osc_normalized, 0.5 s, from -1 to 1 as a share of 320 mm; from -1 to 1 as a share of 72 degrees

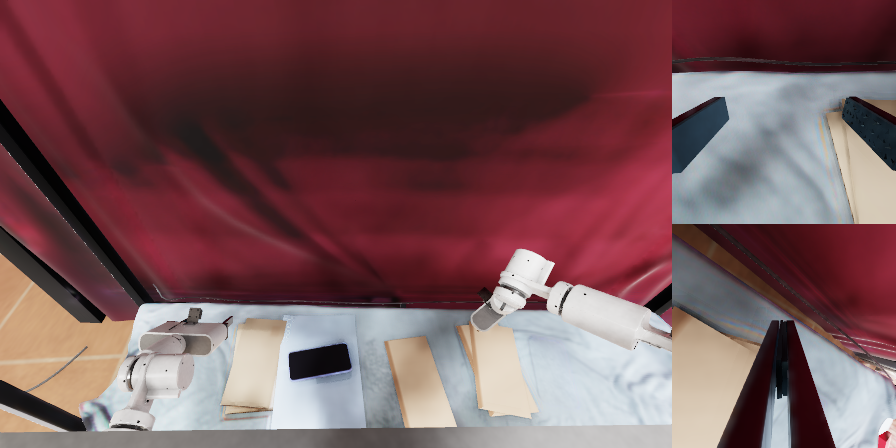R 529 -449 47, 40 -34 -85, 42 -76 50, 0. L 495 343 72, 70 -4 -71, -5 -100 0, 94. Base. Camera 57 -2 865, 71 0 -70, -1 -100 -1

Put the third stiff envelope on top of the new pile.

[0.015, -0.010, -0.048, 0.350, 0.096, -0.489, 1.00, 0.000, 0.000, 0.000, 0.000, 0.000, 0.000, -1.00, 0.000, 0.000, 0.000]
